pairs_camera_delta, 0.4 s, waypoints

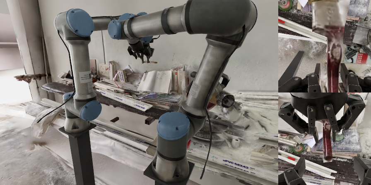R 22 -233 1020, 30 43 85, 92 11 -38, 80. L 46 -224 1097, 8 97 25, 92 2 -38, 36. Camera 501, 0 -96 -29

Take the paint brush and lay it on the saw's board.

R: position x=+6 y=+13 z=+28 rotation rx=-0.4 ry=-0.1 rz=+0.1 grip=-26 | L: position x=+0 y=+0 z=+0 grip=-36
